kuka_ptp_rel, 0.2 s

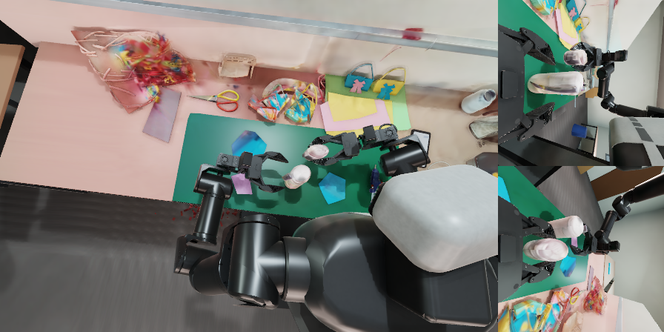R joints -8 -21 23 -100 3 7 81, 325 25 133, -18 89 -42, 98 21 3, 51. L joints 17 28 -1 -97 13 -15 -86, 239 105 115, -9 -97 -21, -100 9 1, 92. Camera 87 246 975, 20 1 -98, 7 -100 0

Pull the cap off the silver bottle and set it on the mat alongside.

R: PTP_REL {A1 -0.59, A2 1.81, A3 1.81, A4 10.62, A5 1.44, A6 -9.24, A7 -2.17}
R: GRIP(10.0)
L: PTP_REL {A1 1.02, A2 5.61, A3 1.55, A4 -0.14, A5 5.92, A6 -0.55, A7 -0.51}
